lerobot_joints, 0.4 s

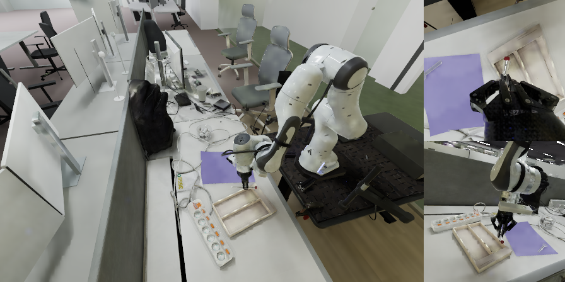R joints 8 19 -2 -141 15 153 10, 433 44 68, -15 8 -99, 34 94 2, 13. Camera 746 550 931, -18 -71 -68, -97 25 -1
{"j1.pos": 7.8, "j2.pos": 19.4, "j3.pos": -2.5, "j4.pos": -141.4, "j5.pos": 14.8, "j6.pos": 152.9, "j7.pos": 10.3, "grip.pos": 15}

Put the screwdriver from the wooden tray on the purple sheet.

{"j1.pos": 4.4, "j2.pos": 18.1, "j3.pos": -5.7, "j4.pos": -145.6, "j5.pos": 11.0, "j6.pos": 160.0, "j7.pos": 2.1, "grip.pos": 0}
